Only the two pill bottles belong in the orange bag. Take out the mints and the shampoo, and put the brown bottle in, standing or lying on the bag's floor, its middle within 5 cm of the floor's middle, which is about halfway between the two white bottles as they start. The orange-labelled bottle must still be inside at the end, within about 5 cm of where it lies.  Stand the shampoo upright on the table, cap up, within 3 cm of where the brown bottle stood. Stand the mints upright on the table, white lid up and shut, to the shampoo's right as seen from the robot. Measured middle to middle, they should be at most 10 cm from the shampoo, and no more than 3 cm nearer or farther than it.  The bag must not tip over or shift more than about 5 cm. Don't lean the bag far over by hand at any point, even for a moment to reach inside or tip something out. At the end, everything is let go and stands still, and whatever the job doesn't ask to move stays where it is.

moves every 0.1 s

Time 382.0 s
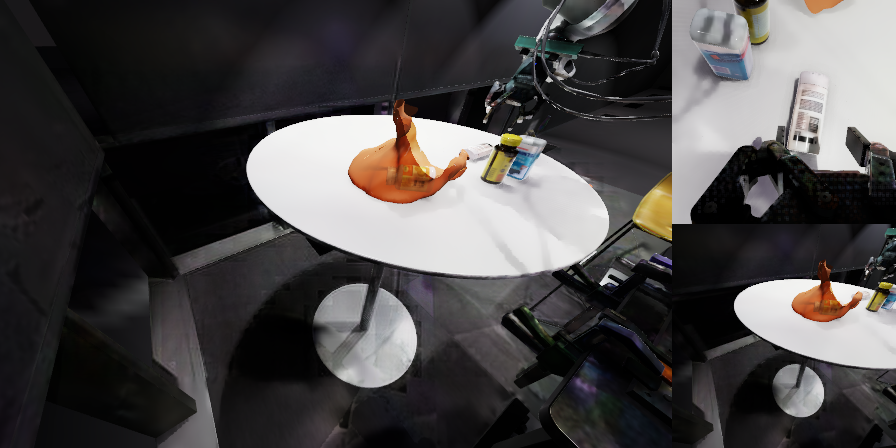C538 R619542423457584469429489570065e648453329

R497480479517478498500
R497482479517478498500
R497483478517478499500
R497484477517478499500
R497486476517478499500
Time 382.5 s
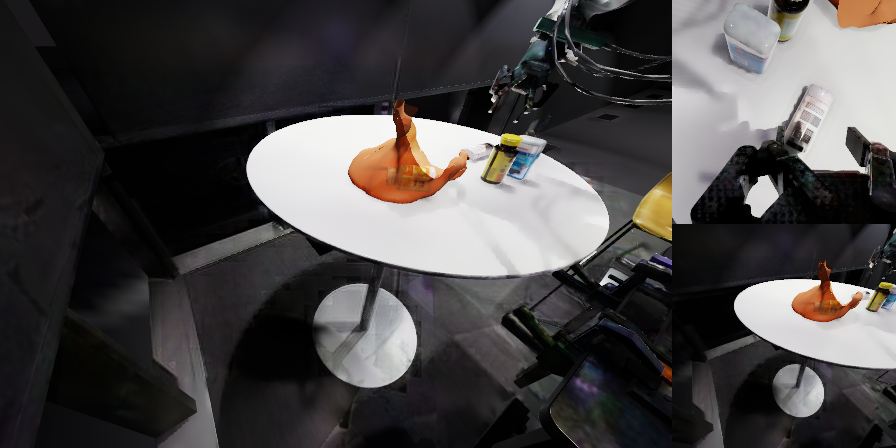C538 R617536417464591477414477545065e645438318

R496487475518478498500
R495488474518478498500
R494489472518478498500
R494489471518478498500
R494491470519478498500
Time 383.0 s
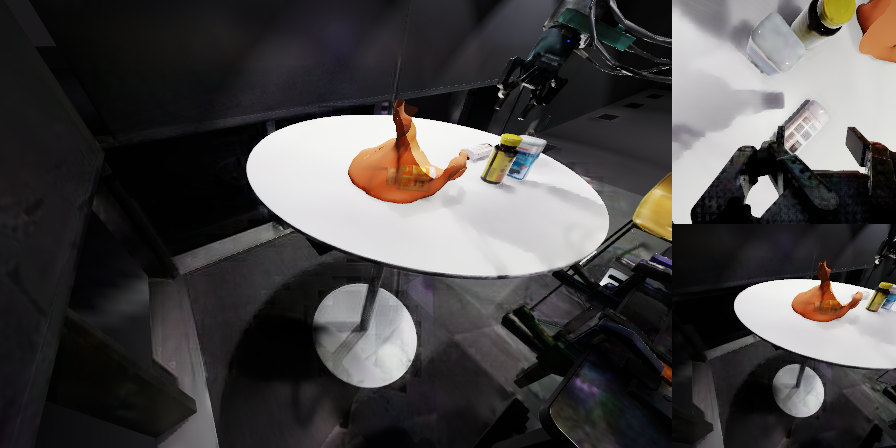C538 R614532409469595489405471515065e644426305

R494491469519478499500
R493492468519478499500
R492492467519478499500
R491493469519478499500
R489493471519479500500
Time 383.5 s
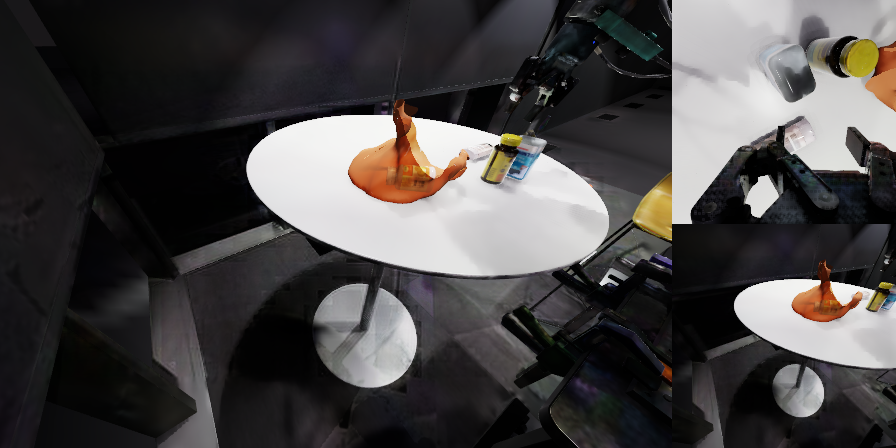C538 R612532397472596502405473482065e644417289

R489492473519479500500
R489492475519479501500
R488491476519479501500
R488490477519479501500
R487490477519479500500
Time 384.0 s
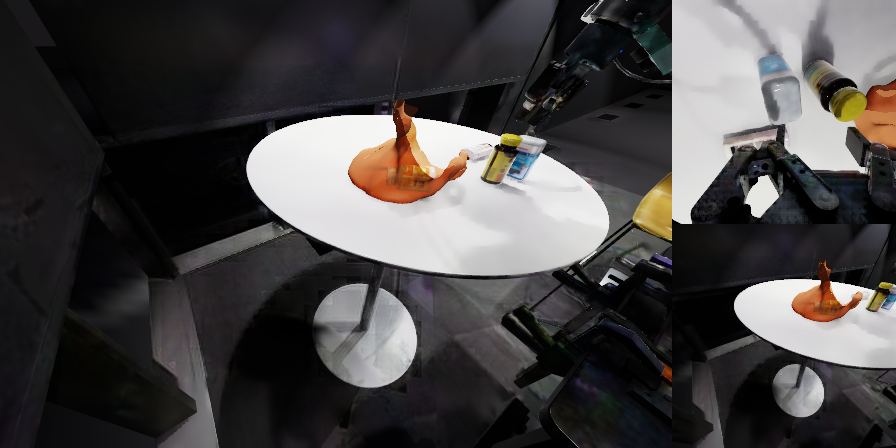C538 R609532386470594516414480453065e644412276

R486489478519479500500
R488489487514484500500
R488489489513486501500
R489489493512487501500
R488489495512487501500
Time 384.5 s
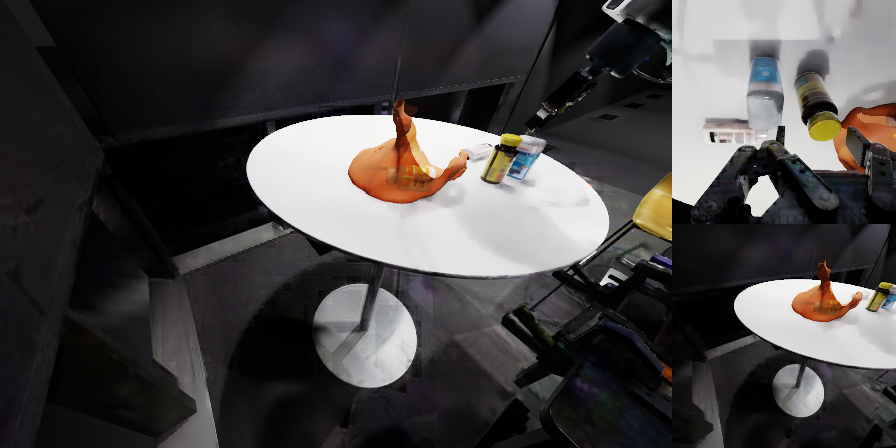C538 R607532377467591524425490435065e644410266

R488490498510490501500
R487489500509491501500
R487489502508492501500
R487488502508492502500
R486488502508492502500
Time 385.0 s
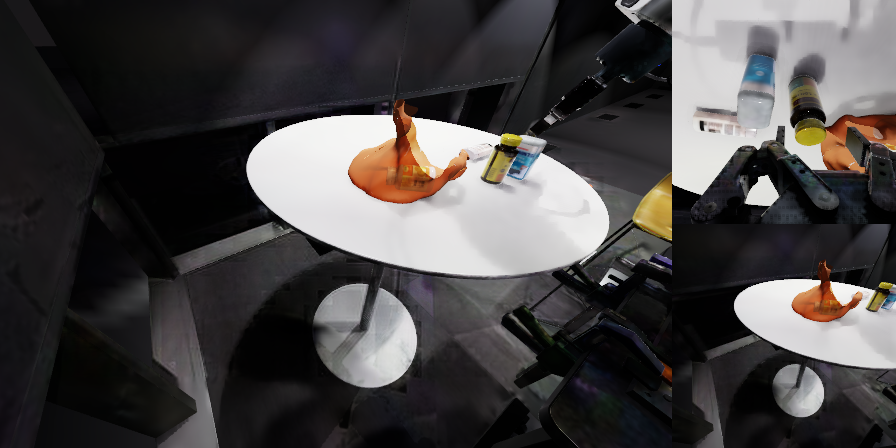C538 R606532373464589529432497427065e644410261

R487488502508491502500
R488488505506493502500
R489488508505496502500
R489488511503498502500
R489489512503498502500
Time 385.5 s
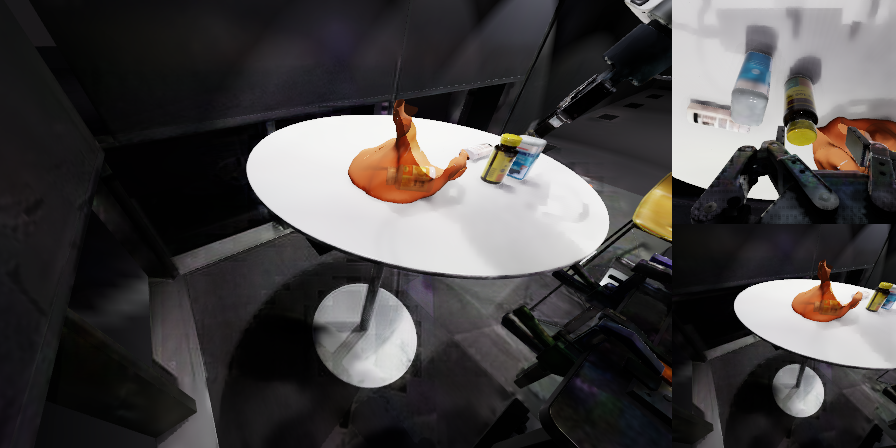C538 R606532370463588530436500423065e645410259

R489489513502498502500
R489489513502499502500
R490490513
R491492511
R494496508
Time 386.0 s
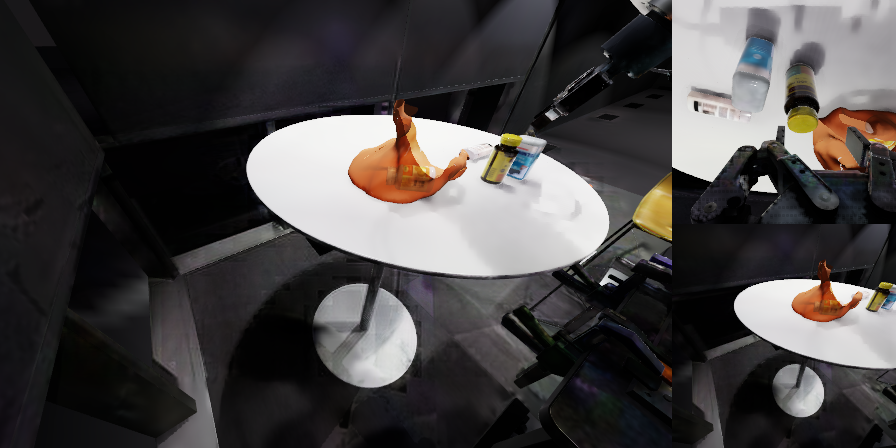C538 R603528373462586532437501422065e645410259

R497500505
R499503502
R500505501
R500505500
R499503500
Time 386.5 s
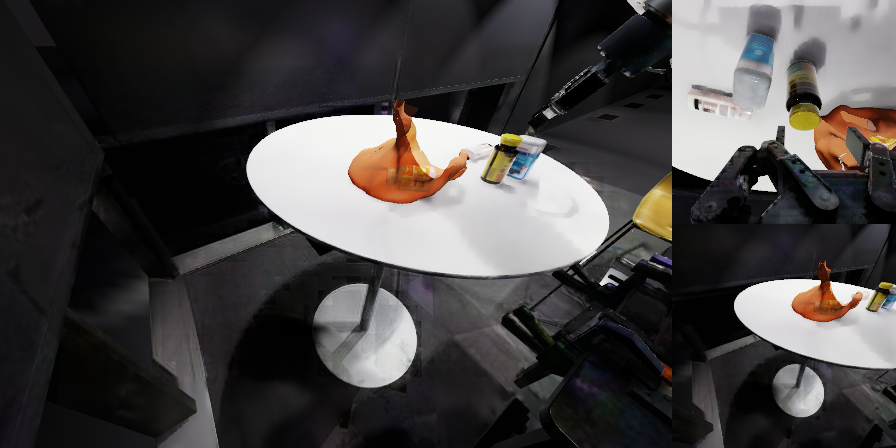C538 R603529374461587532437501423065e645410260

hold
hold
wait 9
R499507504
R498513507
R497518510
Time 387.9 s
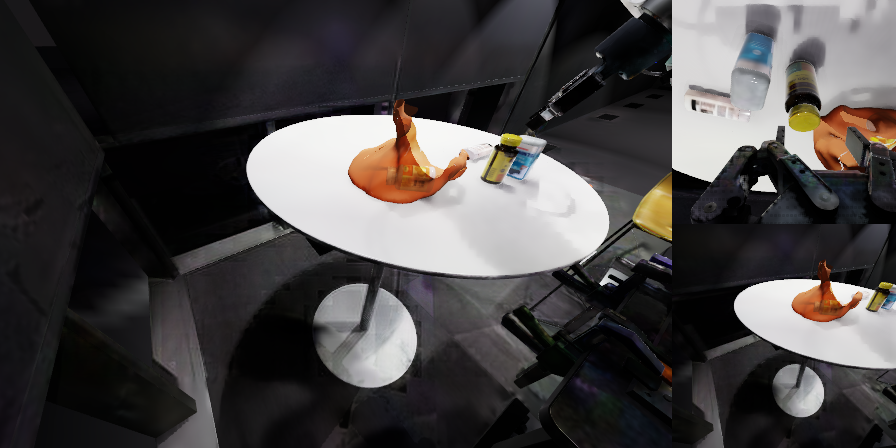C538 R602530374460586531437499422065e644410261

R497517511
R497518512
R497517512
R497516511
R498515510
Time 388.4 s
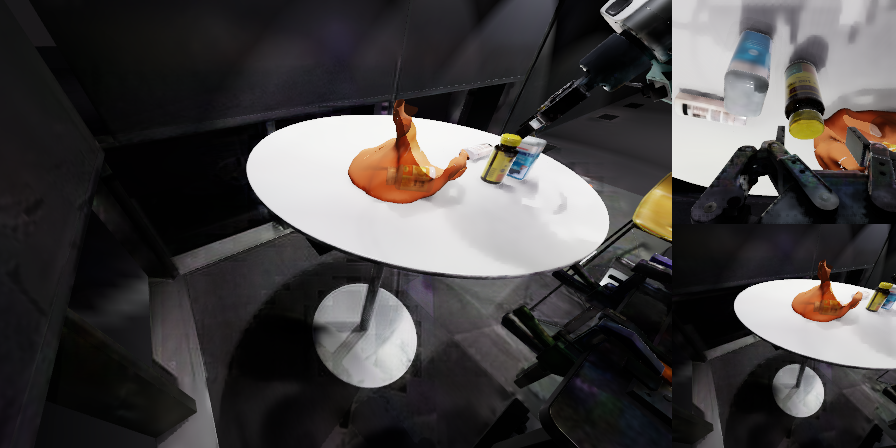C538 R601534376459586530438498422065e643411267

R499513509
R499512509
R499512509
R499511508502501498500
R500510507502501498500
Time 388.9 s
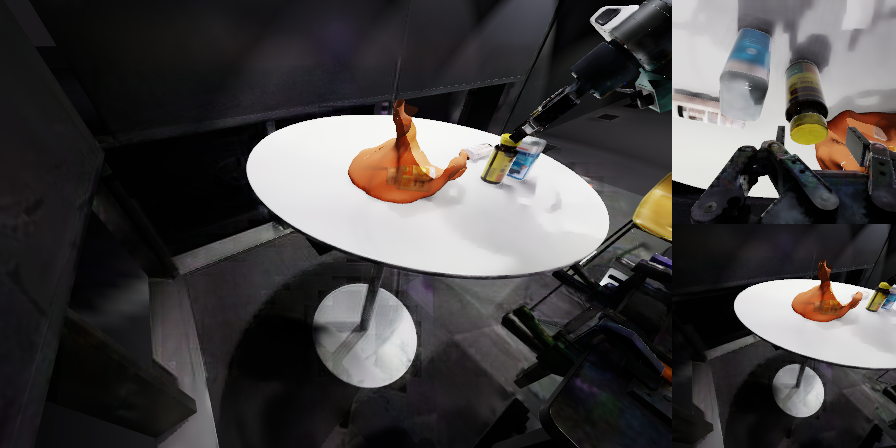C538 R599537377459586530438498422065e642411270

R501508507502501498500
R502506506502501497500
R503505505501501497500
R503505505501501497500
R503505504501501497500
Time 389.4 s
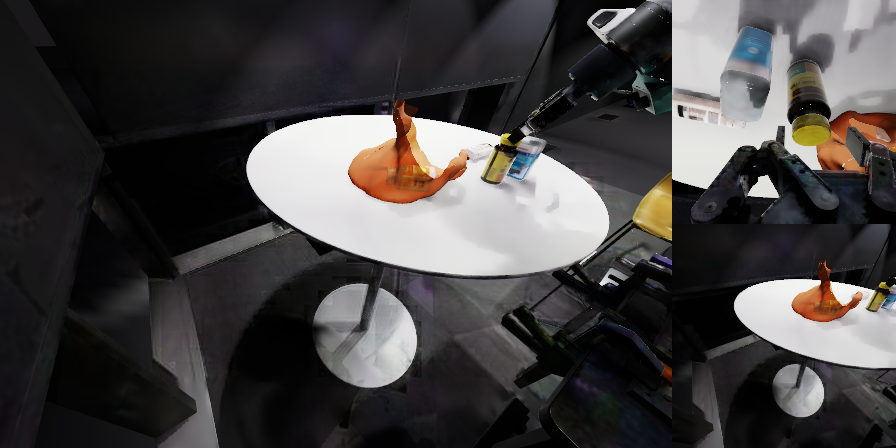C538 R599538378460586531438499422065e641411271

R502505504
R501504502
R501502502
hold
hold
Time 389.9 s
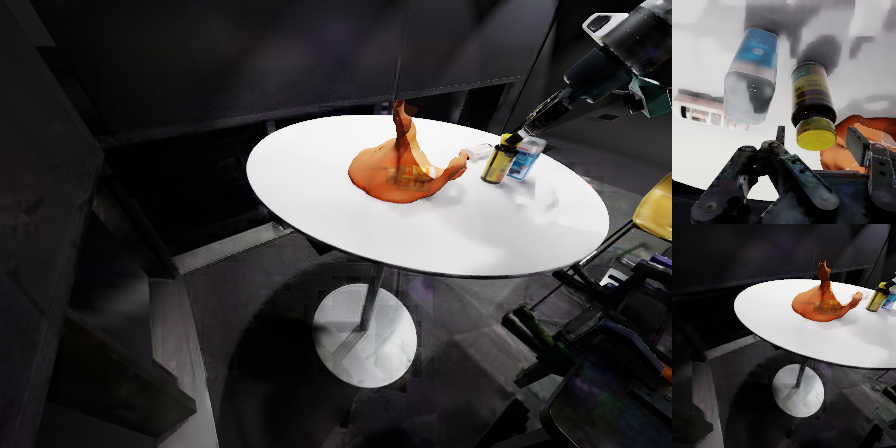C538 R600539379462587531438501422065e641412273

hold
hold
hold
hold
hold
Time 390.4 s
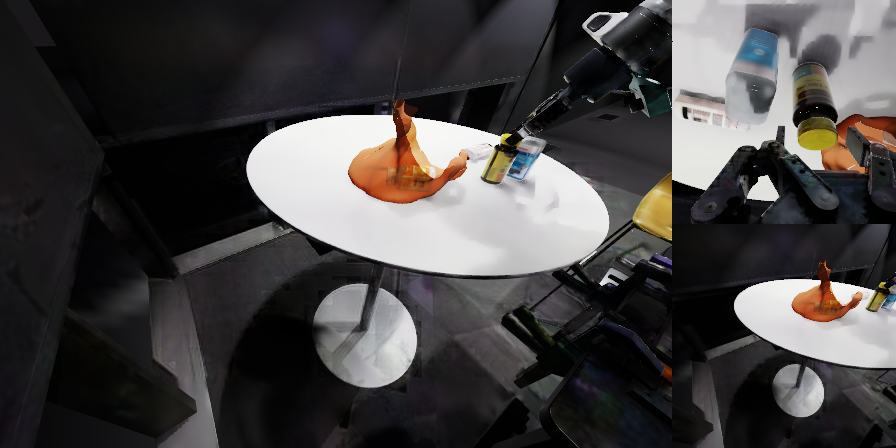C538 R600539379462587532437501422065e641412273

hold
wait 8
R500499498500500501460
R500499498500500501460
R500499498500500501460
R499499498500500501460
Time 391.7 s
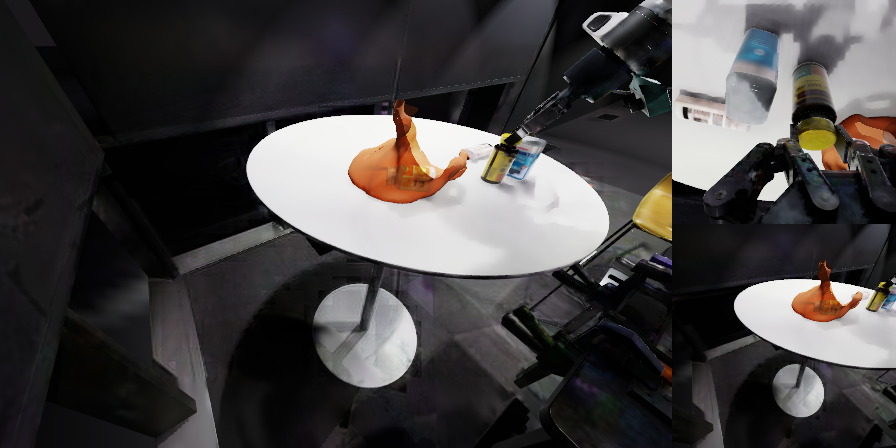C538 R600539379462587532437501422040e641412273

R499499498500500501460
R499499498500500501460
R499499498500500501460
R499499498500500500460
hold
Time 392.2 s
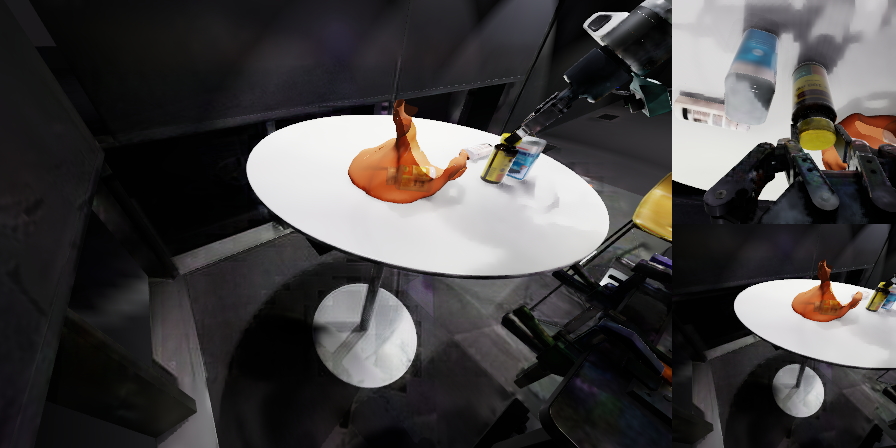C538 R600539379461587532436500423040e641412273

hold
hold
hold
R500483500
R500465500
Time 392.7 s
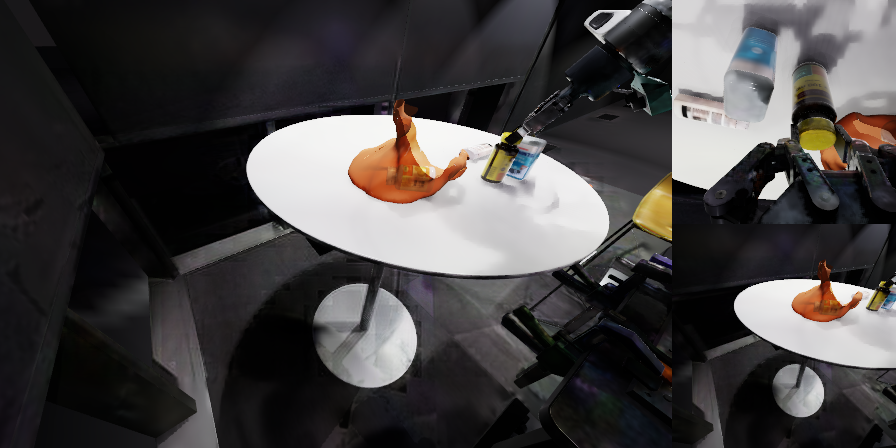C538 R599537379461587532437500422040e641411271

R500449500
R502440500
R499440503
R494443508500503500490
R484457517499503500490
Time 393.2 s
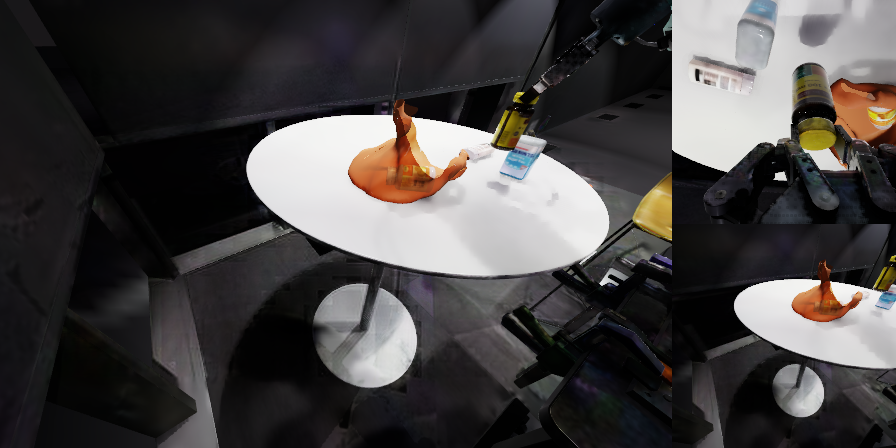C538 R597517379461586532438501422040e645410259

R474469526499503500490
R467480533499503500490
R474491530498503499490
R470499532498503499490
R466503534498503499490
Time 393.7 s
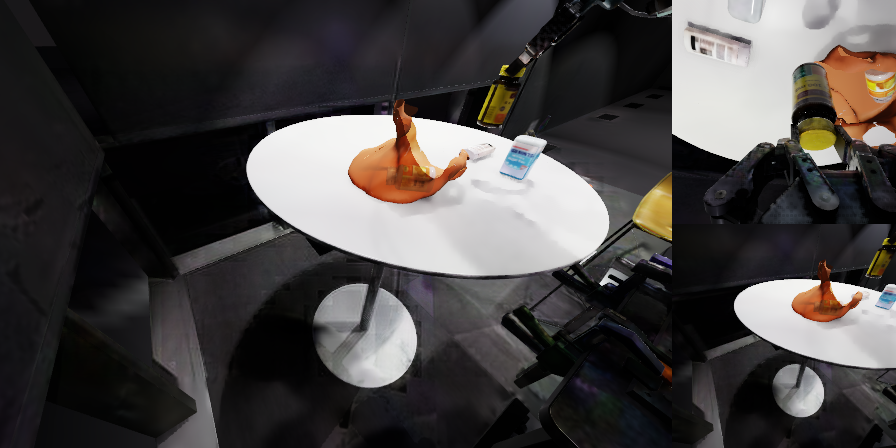C538 R587508384461586533437501422040e644410260

R459504537498503499490
R466504533
R463511526
R461518518
R463519514
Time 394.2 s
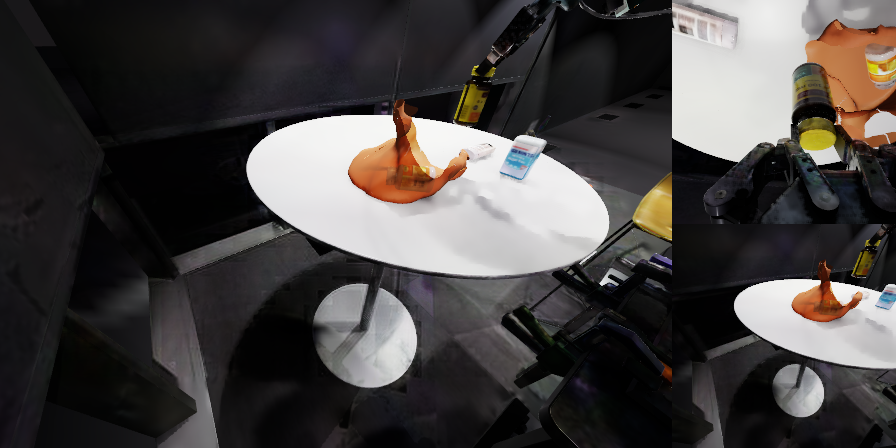C538 R575510388462587531437500423040e640411268

R461523505
R462526499
R467525498
R469529494
R470532491
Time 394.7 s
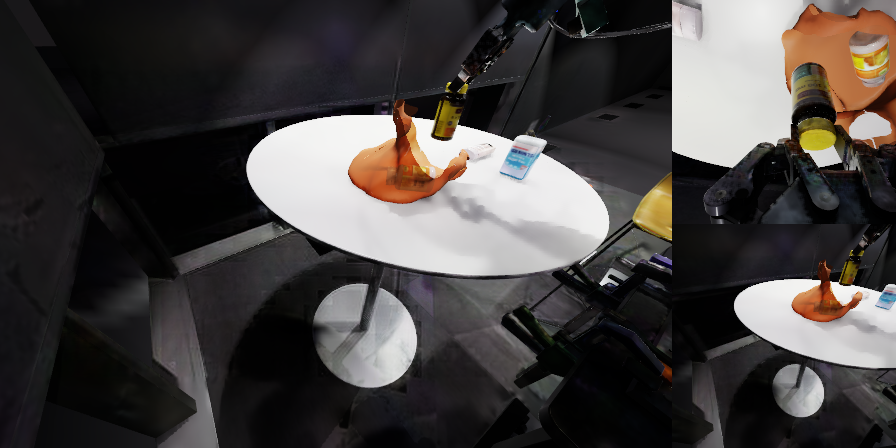C538 R563517384462587531437499423040e637412273

R475529493
R475530494
R475531496
R475532498
R475532500
